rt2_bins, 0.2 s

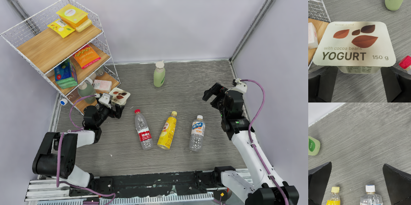R 368 -313 206, 88 -16 -45, -33 -88 -34, 88. L 411 191 87, 84 -48 -25, -49 -87 5, 77. Camera -1 3 922, 44 -2 -90, -5 -100 0

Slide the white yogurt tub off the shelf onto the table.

0 128 128 128 128 128 128 0 132 128 87 130 140 121 123
